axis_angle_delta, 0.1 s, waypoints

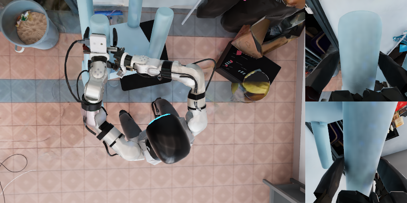R 393 88 990, 60 77 -23, -58 61 54, 64. L 446 51 1061, 85 -39 -35, -44 -89 -8, 79. Camera 214 33 1801, -8 -6 -99, -41 -91 9

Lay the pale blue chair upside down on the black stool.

right position: 0.1 0.0 -0.2; rotation: -0.24 0.82 -0.52 1.6; gripper: 2.4
left position: 0.0 -0.1 0.4; rotation: -0.45 -0.74 -0.50 1.6; gripper: 3.9
